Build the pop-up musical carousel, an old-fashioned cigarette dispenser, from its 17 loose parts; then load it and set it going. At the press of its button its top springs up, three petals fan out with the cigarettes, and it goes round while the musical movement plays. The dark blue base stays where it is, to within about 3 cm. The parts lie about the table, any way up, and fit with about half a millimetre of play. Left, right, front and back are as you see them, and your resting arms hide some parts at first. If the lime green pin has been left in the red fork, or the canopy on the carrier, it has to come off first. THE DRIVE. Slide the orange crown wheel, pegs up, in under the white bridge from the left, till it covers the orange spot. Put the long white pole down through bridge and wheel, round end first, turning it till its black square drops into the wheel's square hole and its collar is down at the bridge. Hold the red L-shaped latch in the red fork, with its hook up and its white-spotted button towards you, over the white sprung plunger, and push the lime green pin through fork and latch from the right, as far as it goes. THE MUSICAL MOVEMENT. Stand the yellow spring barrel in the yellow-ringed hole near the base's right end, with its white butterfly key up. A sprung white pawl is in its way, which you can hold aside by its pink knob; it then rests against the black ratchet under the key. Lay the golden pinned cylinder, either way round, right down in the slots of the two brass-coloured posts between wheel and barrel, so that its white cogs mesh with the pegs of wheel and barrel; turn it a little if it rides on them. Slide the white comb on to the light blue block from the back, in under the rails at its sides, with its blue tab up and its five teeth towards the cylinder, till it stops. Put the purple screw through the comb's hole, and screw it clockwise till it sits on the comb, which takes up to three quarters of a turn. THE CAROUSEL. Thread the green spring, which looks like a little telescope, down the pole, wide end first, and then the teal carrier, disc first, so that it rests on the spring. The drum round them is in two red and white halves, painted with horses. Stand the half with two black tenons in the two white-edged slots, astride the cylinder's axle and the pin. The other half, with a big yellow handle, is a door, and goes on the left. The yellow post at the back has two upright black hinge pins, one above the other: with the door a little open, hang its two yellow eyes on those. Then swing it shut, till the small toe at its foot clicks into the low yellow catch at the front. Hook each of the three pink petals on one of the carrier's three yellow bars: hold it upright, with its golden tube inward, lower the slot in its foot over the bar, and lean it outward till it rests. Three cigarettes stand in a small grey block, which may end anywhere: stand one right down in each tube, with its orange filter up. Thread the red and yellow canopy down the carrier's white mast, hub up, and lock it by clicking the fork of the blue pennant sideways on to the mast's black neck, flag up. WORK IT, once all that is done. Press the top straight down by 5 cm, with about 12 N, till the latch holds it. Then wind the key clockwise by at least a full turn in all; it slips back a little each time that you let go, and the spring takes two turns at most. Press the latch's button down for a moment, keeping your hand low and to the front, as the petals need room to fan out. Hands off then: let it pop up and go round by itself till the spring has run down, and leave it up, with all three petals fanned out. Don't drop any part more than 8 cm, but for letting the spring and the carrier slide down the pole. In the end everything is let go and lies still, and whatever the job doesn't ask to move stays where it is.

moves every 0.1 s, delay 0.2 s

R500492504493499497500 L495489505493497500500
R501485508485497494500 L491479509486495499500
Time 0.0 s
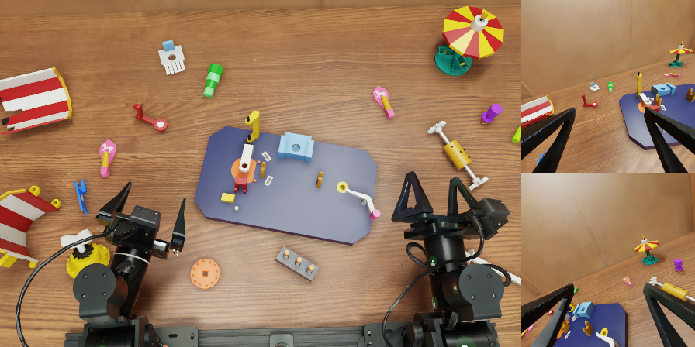C571 R571666306499499600591540501092 L459678302525511596593523473092

R500469510482495491500 L488463512484493499500
R497451510487492490500 L486449514487491500500
R494450510488491490500 L484448515487490500500
R495453510487491489500 L483451516486490500500
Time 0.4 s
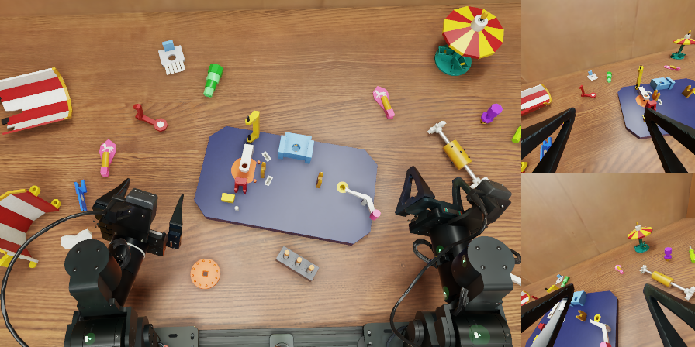C571 R572666309499527596594534491092 L457674304522533592595515472092

R496454511487491489500 L483451517487490500500
R497453513487491489500 L484451517487490501500
R498454513487491489500 L484451516487490501500
R499454514487492489500 L483451517487490501500
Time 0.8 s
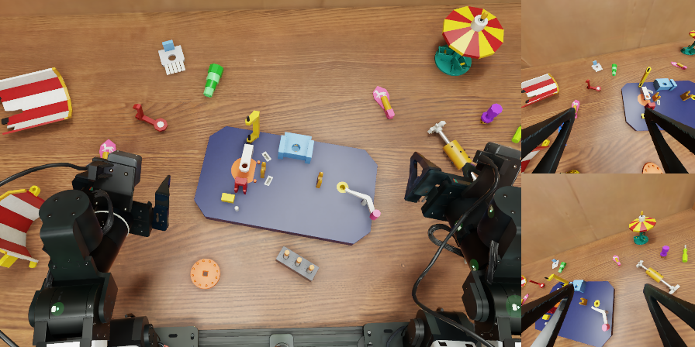C571 R572658311496552585597523491092 L454663308515555582597509477092

R499454514488492489500 L483451517487490501500
R500455515488492488500 L484452518488490501500
R501457515488493488500 L483454518488490501500
R501457516488493488500 L483453517488490501500
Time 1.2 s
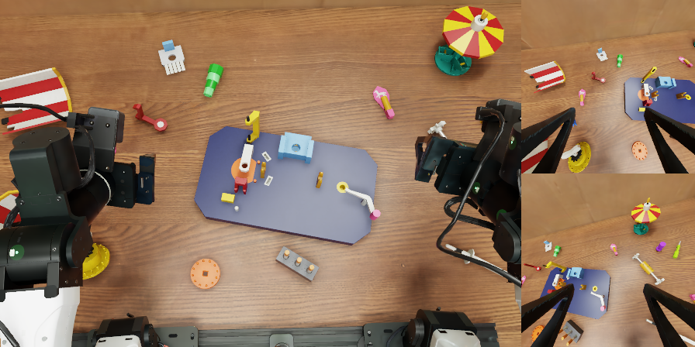C571 R572650314495574568599513494092 L450651312509574567598504483092

R502458516488493488500 L482454518487490501500
R503460516487493487500 L481456519487489501500
R502469514495495490500 L485469516494492501500
R502479512502496494500 L489481512501494502500
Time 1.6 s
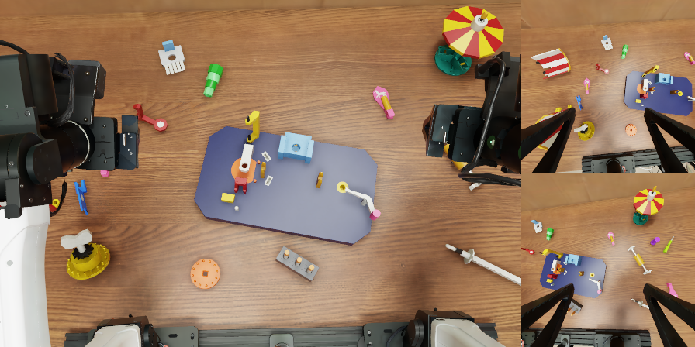C571 R572640316498589546600502499092 L447639315505588547599500490092

R502486504505498496500 L492488504503496502500
R501487502505498497500 L493489502504497502500
R501488502504499498500 L494491502503497501500
R500488502504499498500 L494492502503497501500
